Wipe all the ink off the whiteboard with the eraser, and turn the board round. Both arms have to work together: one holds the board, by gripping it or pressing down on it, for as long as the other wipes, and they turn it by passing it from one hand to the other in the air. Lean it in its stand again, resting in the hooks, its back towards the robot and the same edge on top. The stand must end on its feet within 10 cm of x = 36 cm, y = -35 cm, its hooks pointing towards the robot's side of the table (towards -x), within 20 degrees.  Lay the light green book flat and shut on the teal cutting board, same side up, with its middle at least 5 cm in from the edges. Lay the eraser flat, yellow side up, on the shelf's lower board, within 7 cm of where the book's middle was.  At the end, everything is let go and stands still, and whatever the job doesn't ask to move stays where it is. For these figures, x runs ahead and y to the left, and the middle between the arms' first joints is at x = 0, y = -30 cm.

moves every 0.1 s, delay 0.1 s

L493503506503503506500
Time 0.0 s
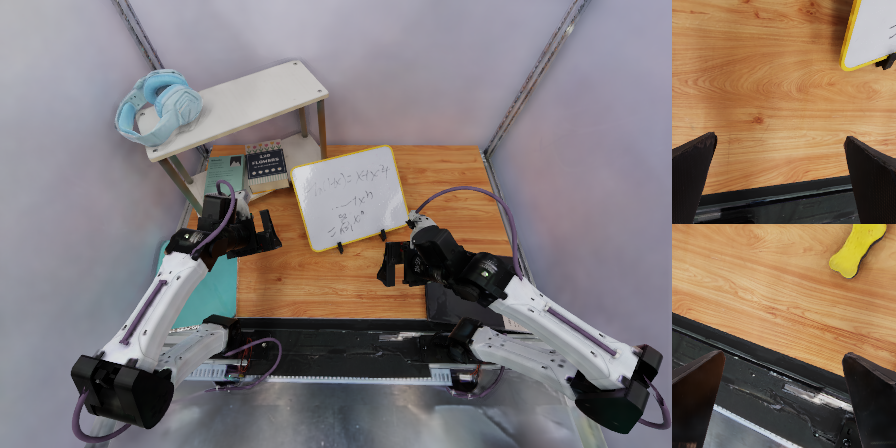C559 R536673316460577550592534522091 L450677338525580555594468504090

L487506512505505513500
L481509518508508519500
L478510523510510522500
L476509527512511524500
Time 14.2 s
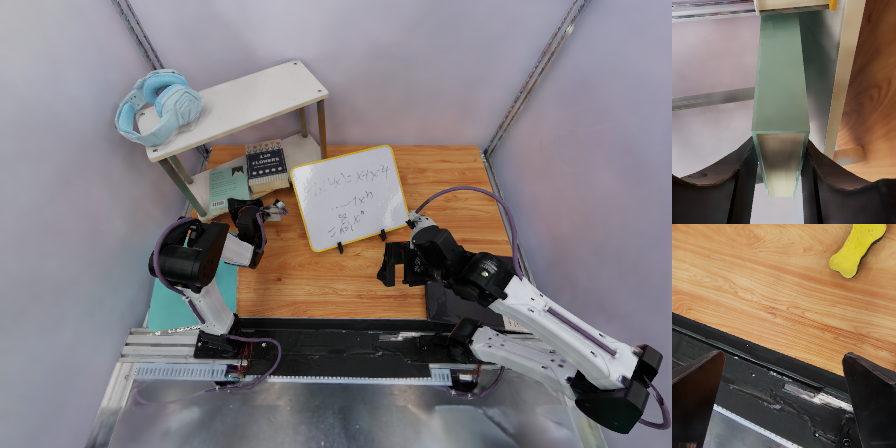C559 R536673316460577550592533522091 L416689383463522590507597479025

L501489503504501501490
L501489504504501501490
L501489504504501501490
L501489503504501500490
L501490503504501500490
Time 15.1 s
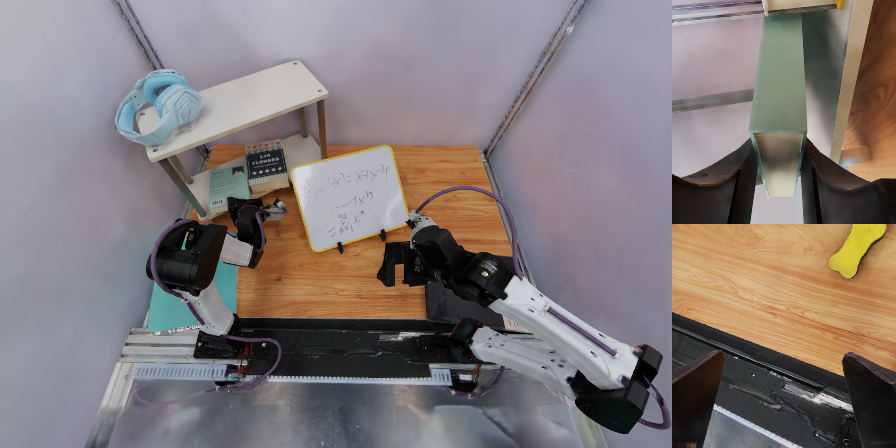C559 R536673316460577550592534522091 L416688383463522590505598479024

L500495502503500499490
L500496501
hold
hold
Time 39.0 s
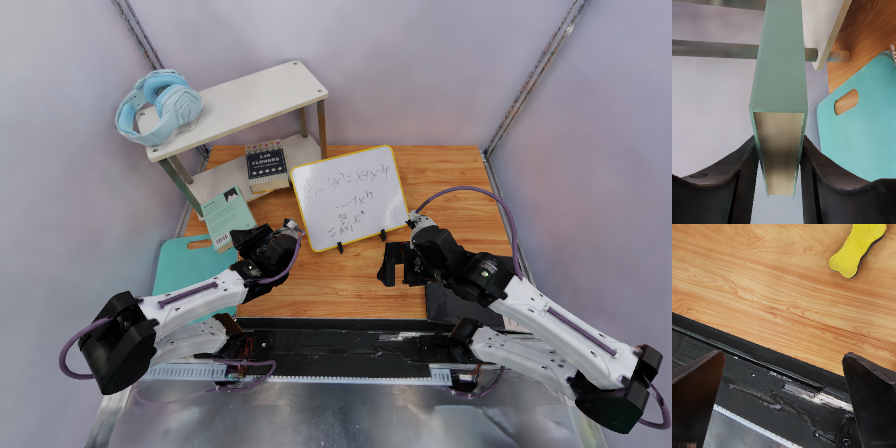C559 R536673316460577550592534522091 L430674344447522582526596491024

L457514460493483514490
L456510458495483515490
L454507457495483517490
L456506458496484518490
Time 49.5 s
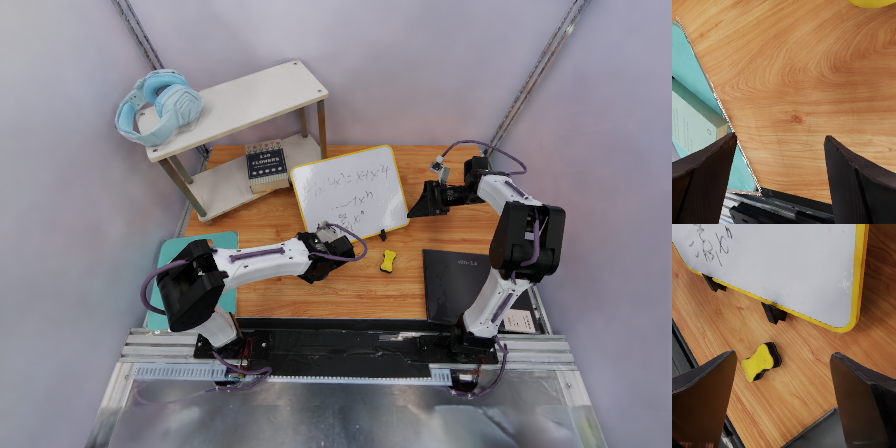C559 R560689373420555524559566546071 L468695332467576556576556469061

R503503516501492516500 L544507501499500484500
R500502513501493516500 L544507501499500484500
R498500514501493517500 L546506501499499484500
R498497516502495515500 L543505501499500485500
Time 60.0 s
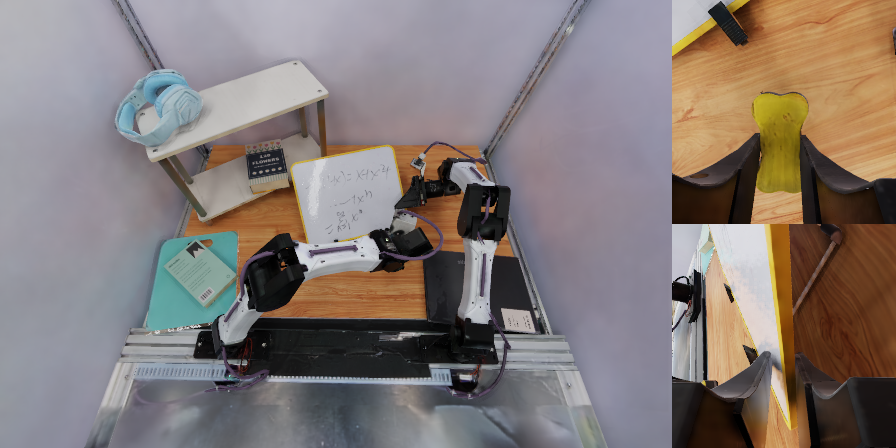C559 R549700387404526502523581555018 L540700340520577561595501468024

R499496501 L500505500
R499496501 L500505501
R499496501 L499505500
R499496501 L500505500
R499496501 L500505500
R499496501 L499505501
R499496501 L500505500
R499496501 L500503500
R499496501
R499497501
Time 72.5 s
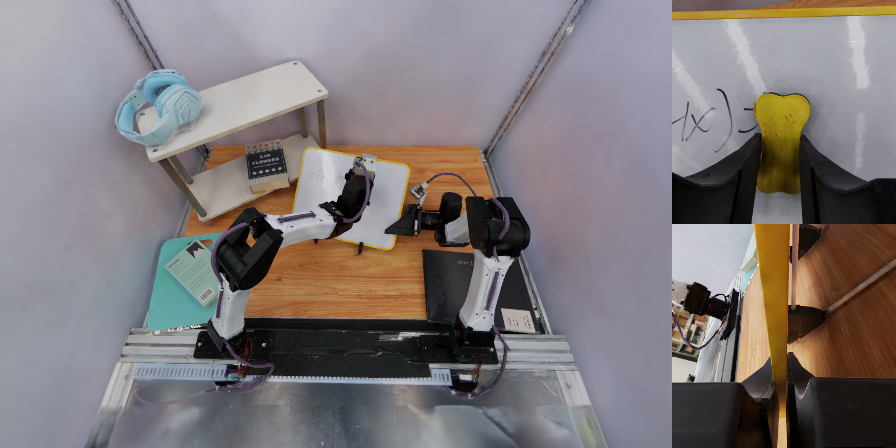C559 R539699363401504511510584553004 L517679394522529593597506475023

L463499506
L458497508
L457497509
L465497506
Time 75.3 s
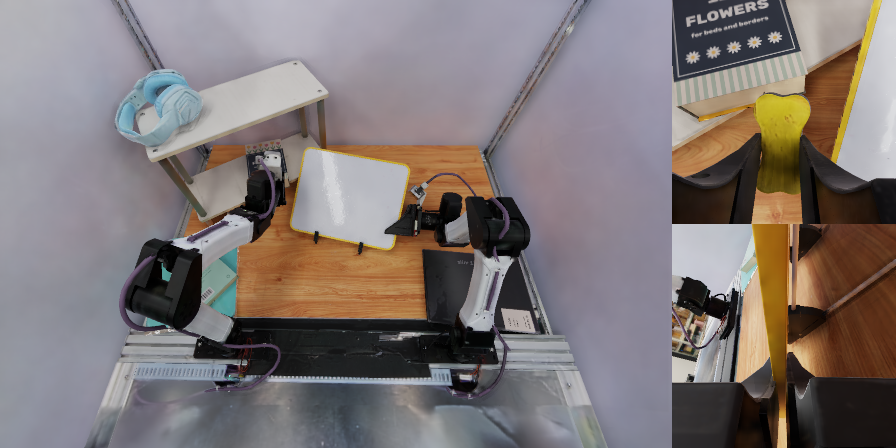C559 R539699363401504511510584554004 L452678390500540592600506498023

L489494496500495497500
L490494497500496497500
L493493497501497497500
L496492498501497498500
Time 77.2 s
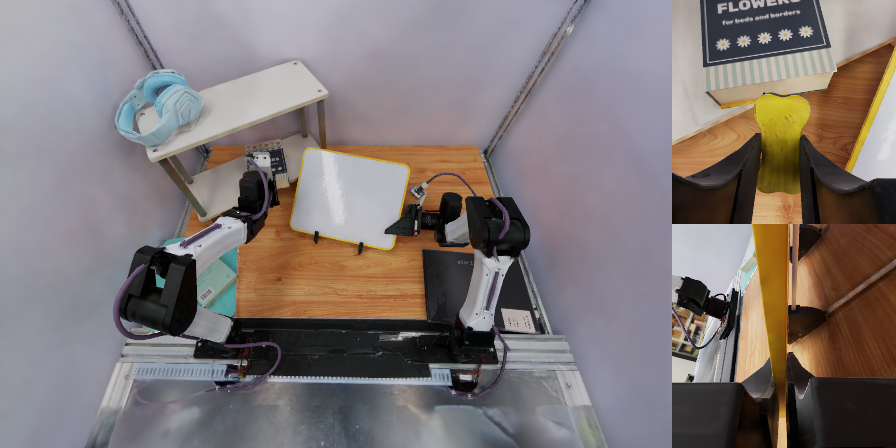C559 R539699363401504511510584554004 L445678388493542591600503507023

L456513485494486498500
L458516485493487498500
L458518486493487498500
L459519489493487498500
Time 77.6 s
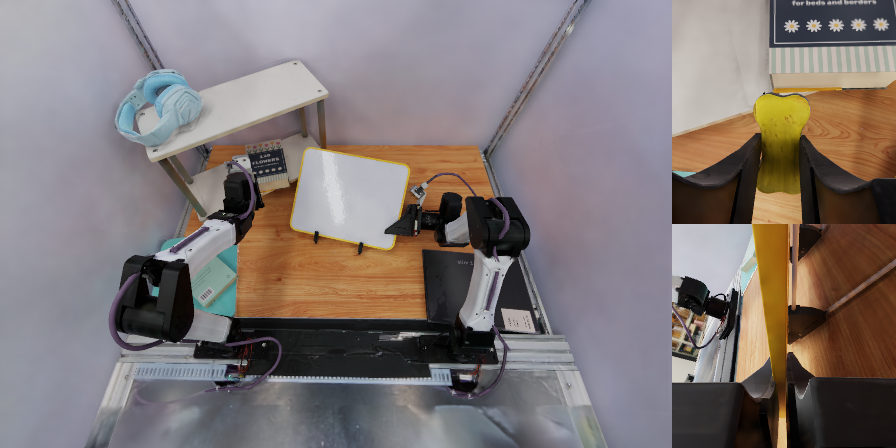C559 R539699363401504511510584554004 L431680384480546587598501521023

L459520492494486498500
L460521495494486497500
L462524507493488497500
L465527518492491498500
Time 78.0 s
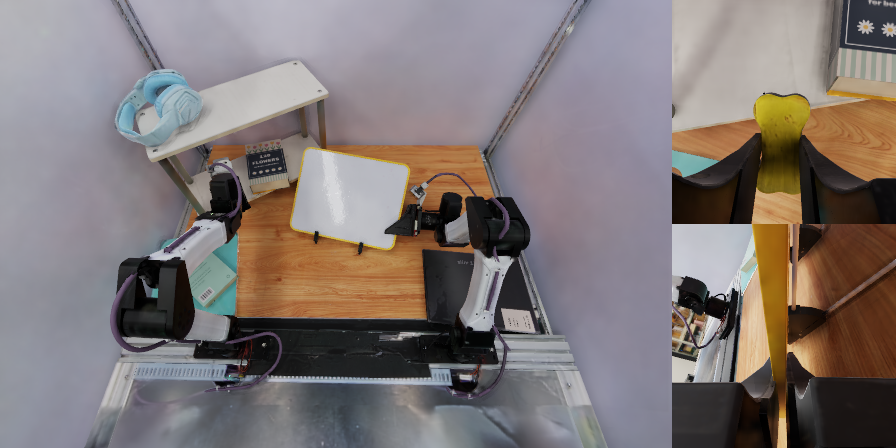C559 R539699363401504511510584554004 L419683382470550581594500535023

L476521520493495498500
L482509531497498498500
L485502538
L484502542
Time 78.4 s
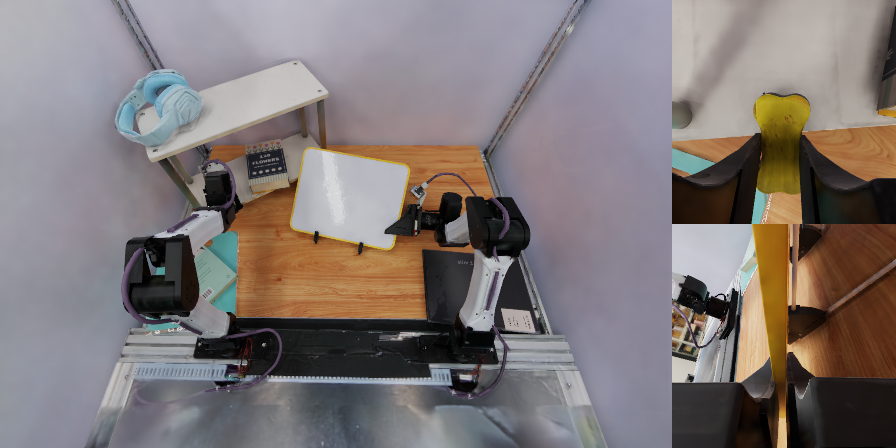C559 R539699363401504511510584554004 L410690386464556574590502543023

L485507538499502499500
L487506532499503499500
L490503529499503500500
L491502525499504500500
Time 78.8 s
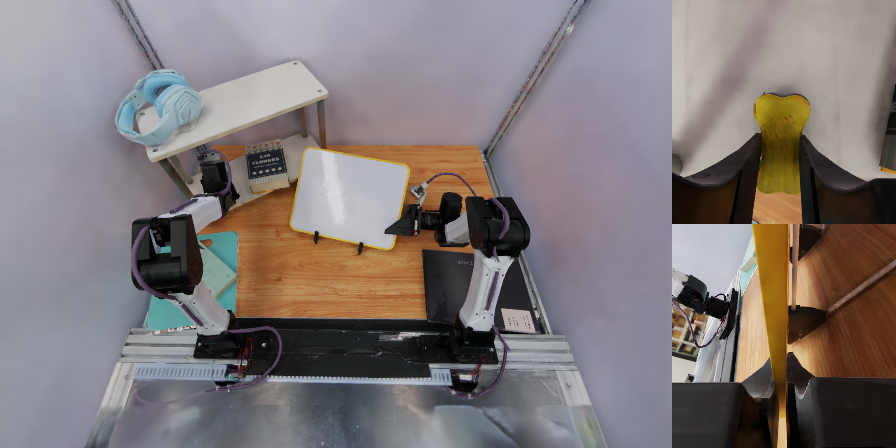C559 R539699363401504511510584554004 L405692397464557574590500544023

L494504519498504500500
L495505516498504500500
L495505514498503501500
L495505514498503501500
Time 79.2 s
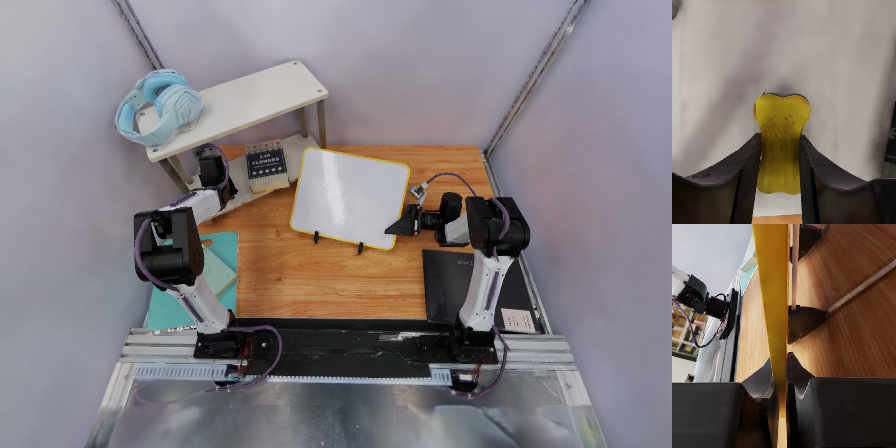C559 R539699363401504511510584554004 L404693401465558574590499544023

L494505514498503501500
L493505515498503501500
L493505514498503501500
L495504512499503501500
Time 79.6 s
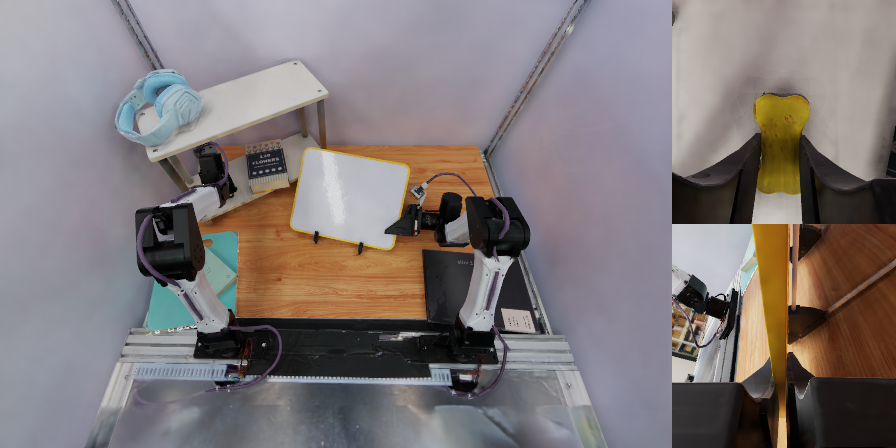C559 R539699363401504511510584554004 L402694403465558573590500544023

L497504509499503501500
L498503507499503501500
L498502507499503501500
L498502507499503501538
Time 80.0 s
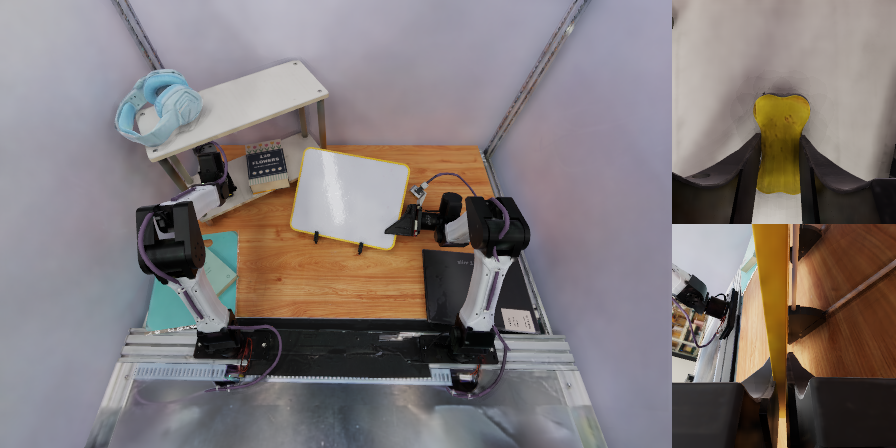C559 R539699363401504511510584554004 L402694404465559573590500544023

L498503507499503501538
L498503506499502501528
L499502503
hold
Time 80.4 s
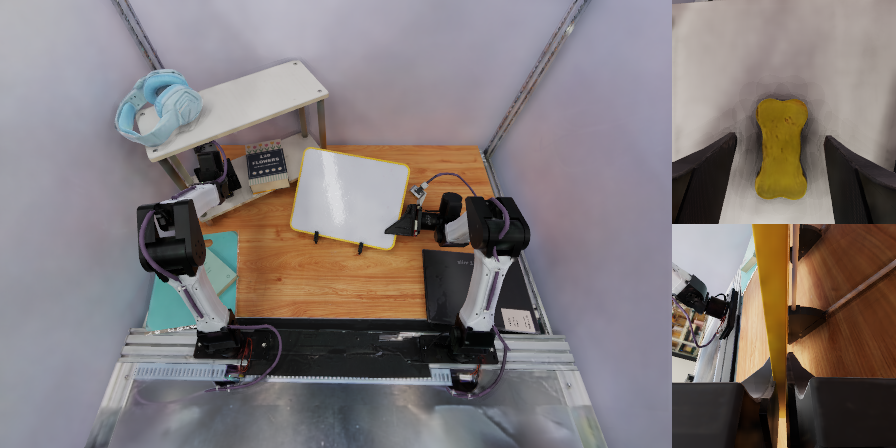C559 R539699363401504511510584554004 L401695405465559573591501542061

hold
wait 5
L507495489501500500500
L515490477502500500500
L521487465503500500500
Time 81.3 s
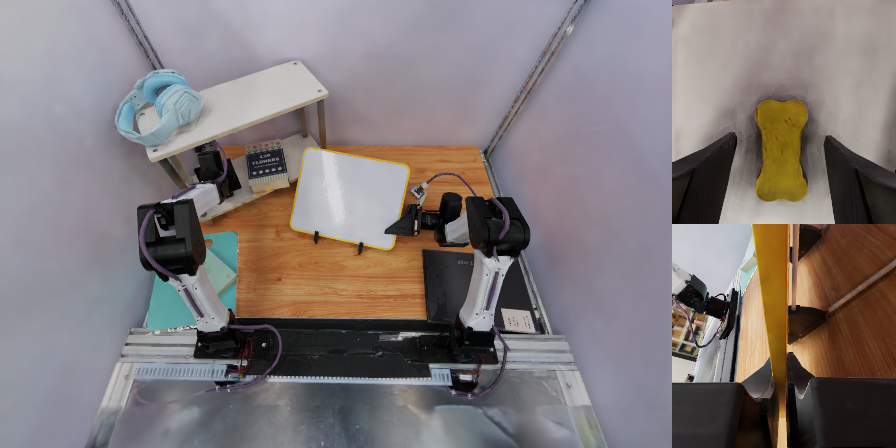C559 R539699363401504511510584554004 L401695404466560573591501542061

L525482456504500501500
L527477458506499501500
L518482471506498501500
L517488471505498500500
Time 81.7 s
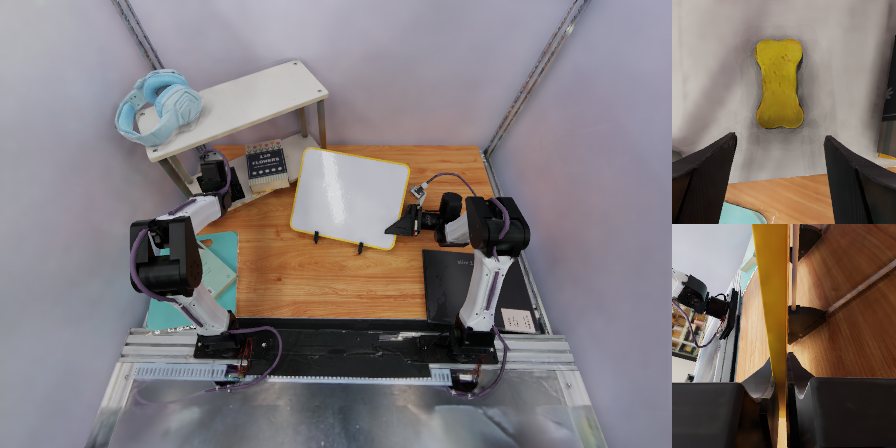C559 R539699363401504511510584554004 L408691393467559574592502539061

L518493468504498500500
L522496462
L529495466502502500500
L532497471500503499500
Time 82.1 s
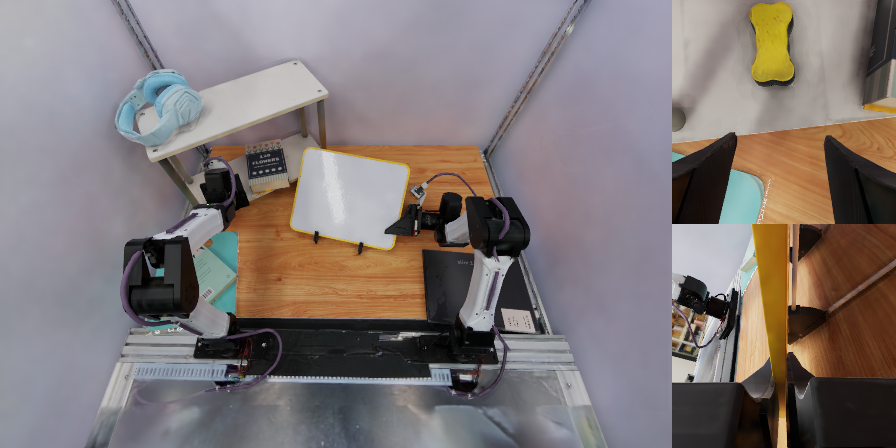C559 R539699363401504511510584554004 L414688385468556576593502538061

L535508472496505499500
L537516471493506499500
L537520470492507499495
L537519471492507499495
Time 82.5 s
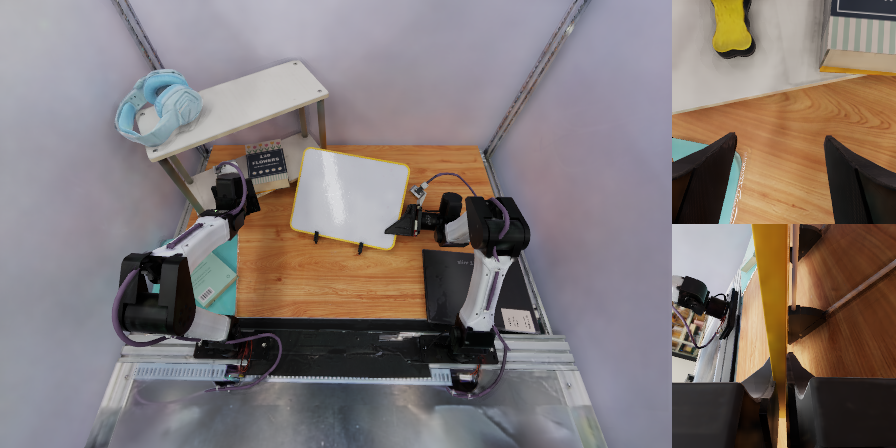C559 R539699363401504511510584554004 L425687380475557578596502529060

L536518472493507499494
L536517472493507499500
L535518471493507500500
L534518471493507500500
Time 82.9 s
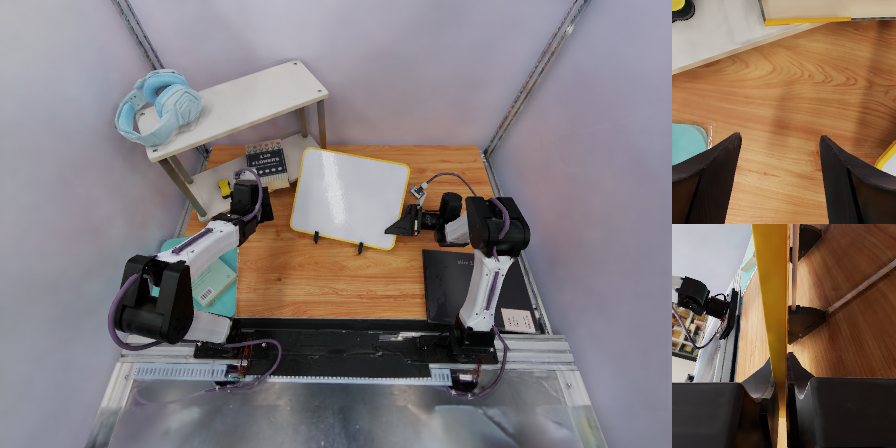C559 R539699363401504511510584554004 L440690374485563577599503516054

L533517470493507500500
L531517469493507500500
L531516469493507500495
L530516468493507500495
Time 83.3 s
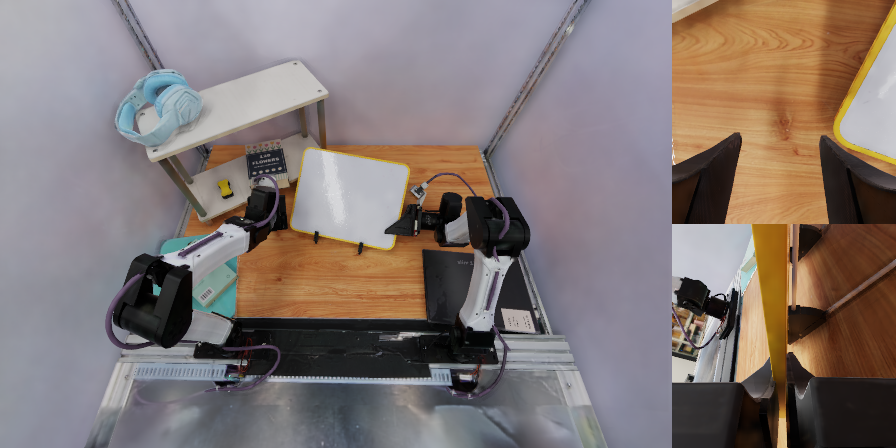C559 R539699363401504511510584554004 L452693368494567574600503505052

L531516469493507500494
L530517469493507500500
L531518471492507500500
L531520474492507500500
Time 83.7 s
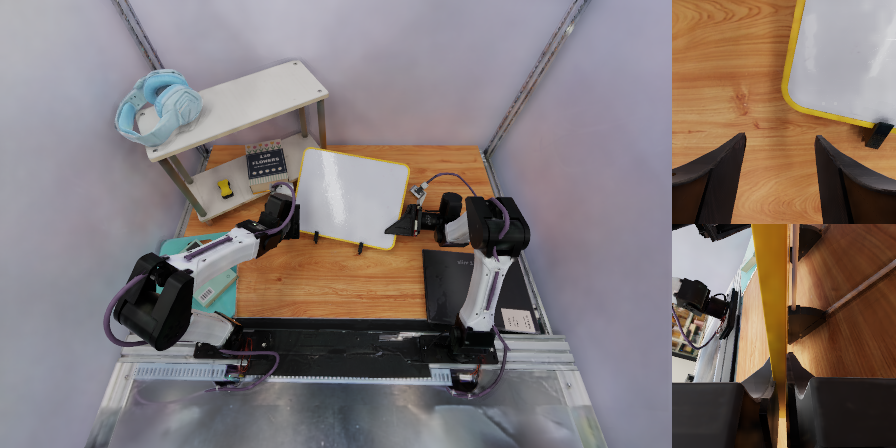C559 R539699363401504511510584554004 L463695362503570571600502493047

L531522479492506500500
L529521484493506500500
L526516489495505499500
L523510493497504498495
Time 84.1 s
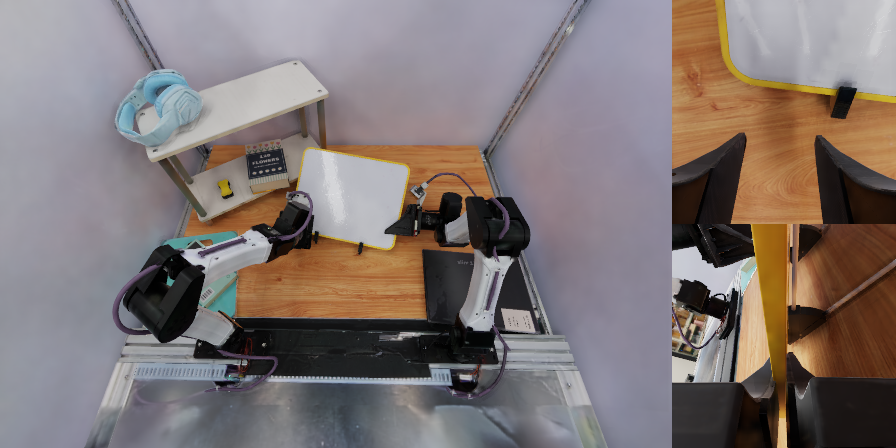C559 R539699363401504511510584554004 L471701357507575566599504485047

L521507495498503498495
L519506497498502498495
L517505498498501498500
L515505498499501498500
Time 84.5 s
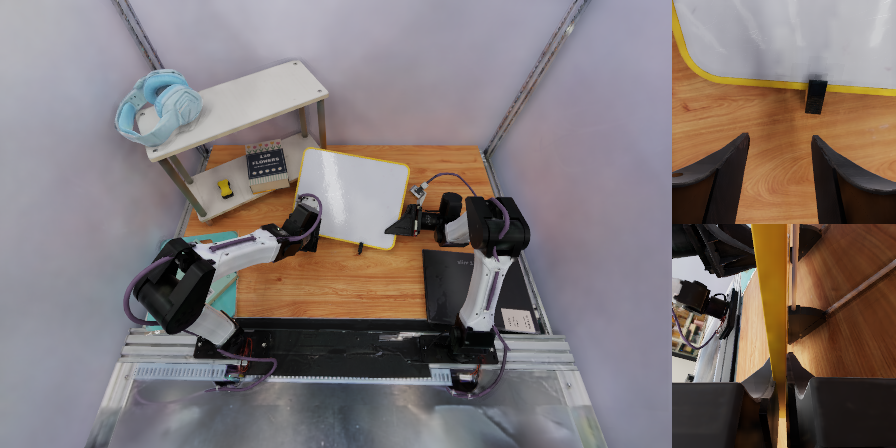C559 R539699363401504511510584554004 L476703356510577563598503481041

L513505497
L513505496499501498500
L514504497499501498500
L512502499
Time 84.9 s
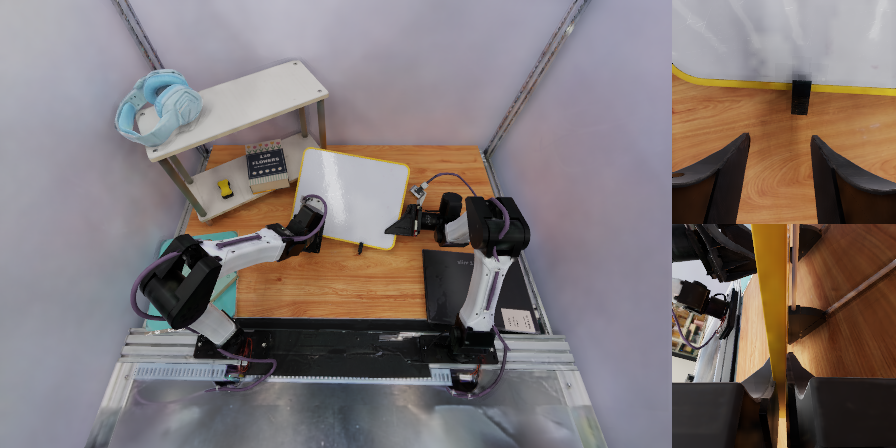C559 R539699363401504511510584554004 L479705355511578562598503479041

L509501499
L506501498
L506501498
L506501498
L506501498
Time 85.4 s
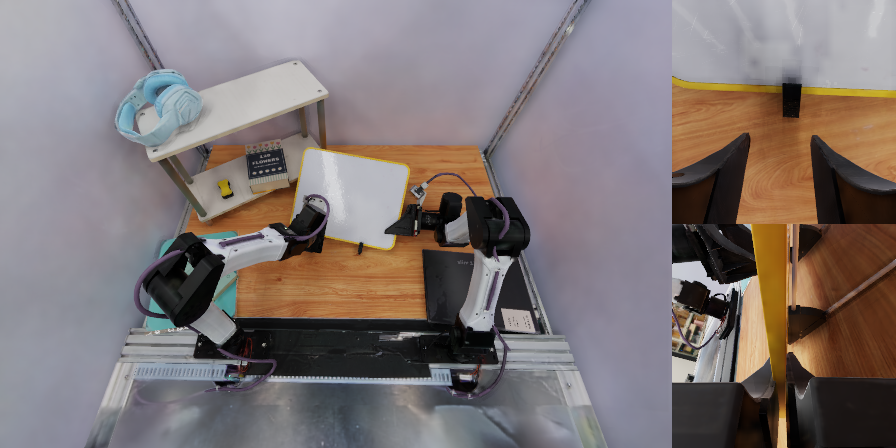C559 R539699363401504511510584554004 L480705356512578562598503478041

L505501498
L503500500
hold
hold
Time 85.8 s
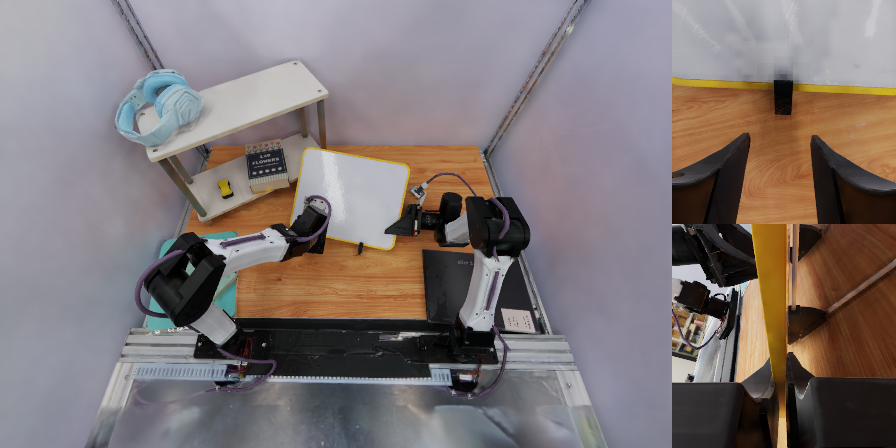C559 R539699363401504511510584554004 L481705355512578561598501479041

hold
hold
hold
hold
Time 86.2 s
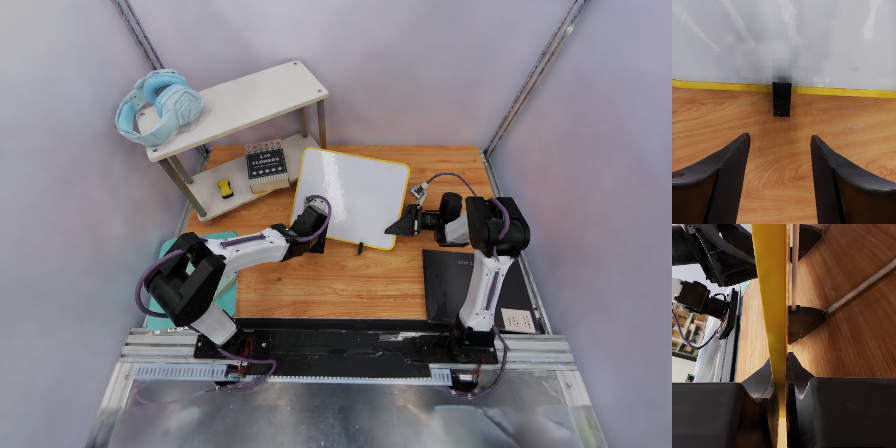C559 R539699363401504511510584554004 L481705355513578562598501479041

R500500500500500500490 L501506507
L503512514
L505516521500501500494
L507516525501501500494
L504507521502501499495
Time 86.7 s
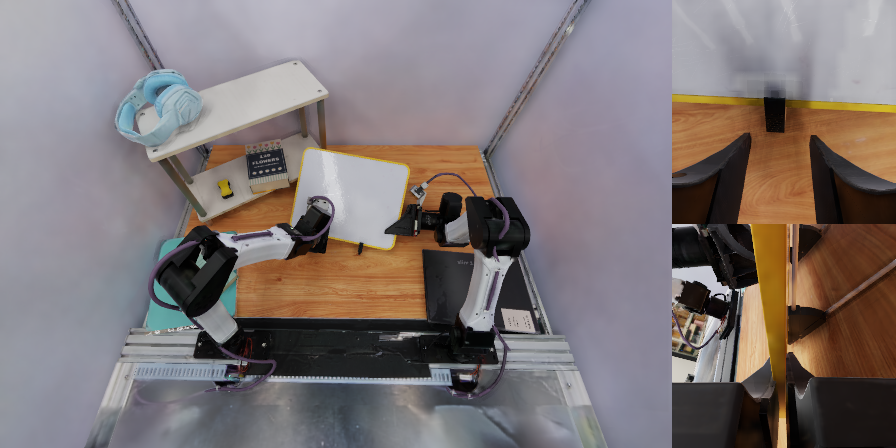C559 R539699363401504511510584554004 L483711358511579560598502479035

L503500515
L501495508
L500494506
L499495505501502500466
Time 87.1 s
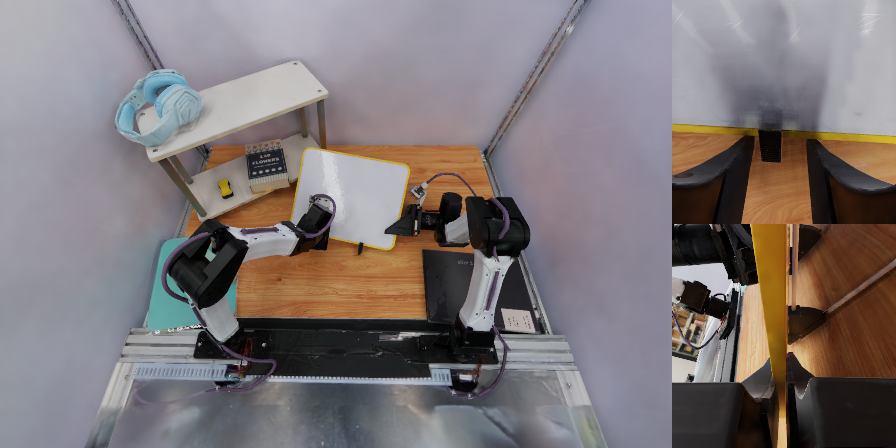C559 R539699363401504511510584554004 L484712361512578561598501479035

L499496504501501500466
L499497503500501500478
L500497502501500500488
L500497502501500500488
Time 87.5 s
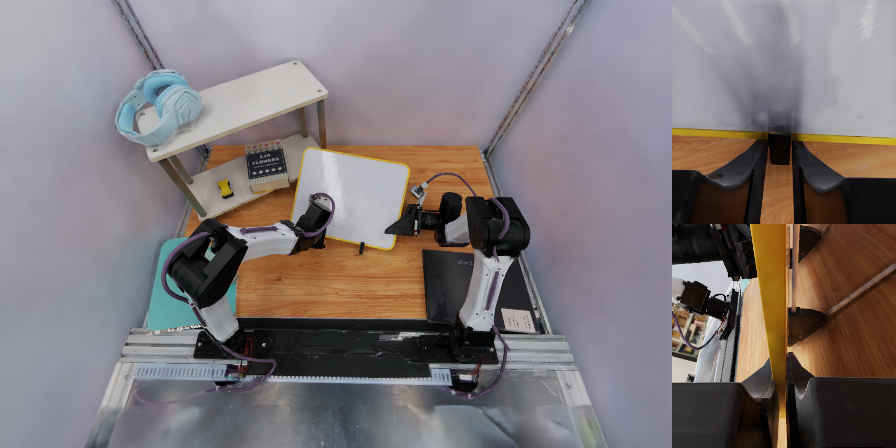C559 R539699363401504511510584554004 L484712362513578561598501478013

L500497501501500500488
R500499500500499500497 L499497500
R500497500501498501497 L498497499
R500495500501497501497 L496497498
R500493500502496502497 L494497497
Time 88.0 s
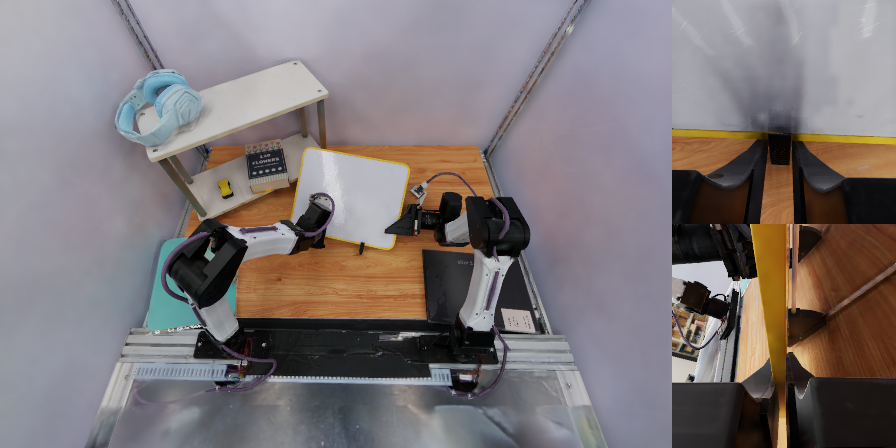C559 R539699363401504511510584554004 L484712362513578561597501478013

R500491500503494502497 L493497495
R500490499503493503497 L492498493
R500488495503493503497 L491500489
R500486491503494502497 L490502485
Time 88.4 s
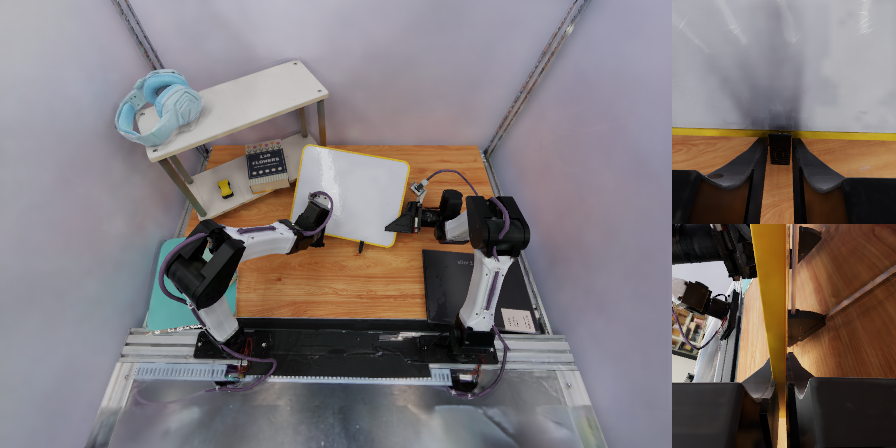C559 R539698364401503510509583555004 L483710362513577562597501478013

R500484488503494502497 L489504481
R500480486504495502497 L490504481
R500476484504495502497 L491503479
R499472482505495501497 L493503478
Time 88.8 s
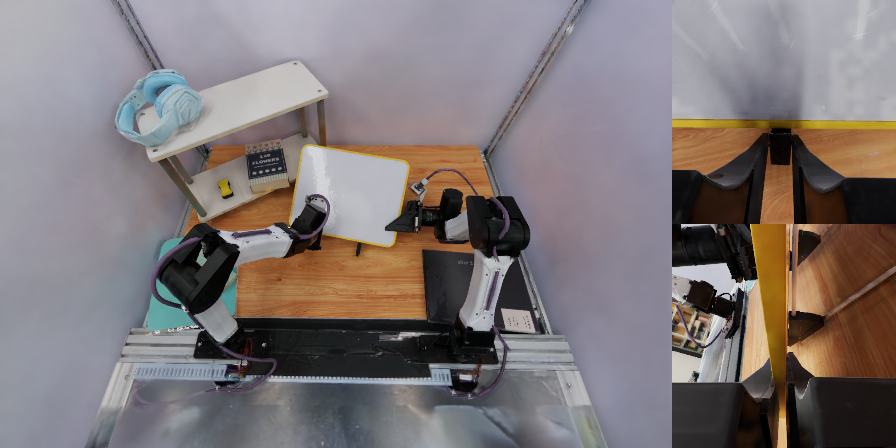C559 R539696364400503509507584554004 L481710359513578562597502477013

R500471482506495501497 L493502477
R500473482505496501497 L495503476
R500477483504496501497 L496503477
R499484485502496501497 L496504482
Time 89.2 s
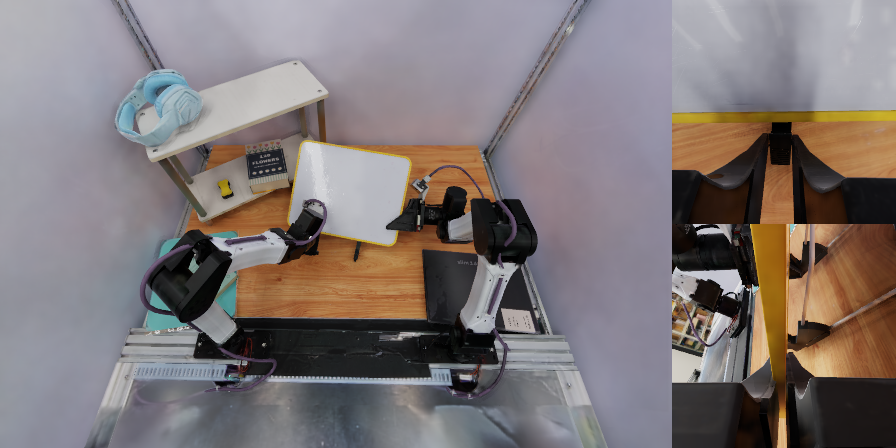C559 R539690361400502508506582557004 L479710354514578562597502476013

R499486486501496501497 L495504484499497499490
R500488486501497501497 L494505484499496499490
R500486485501497501497 L494505481499497499490
R500484485502497501497 L494506479499497499490
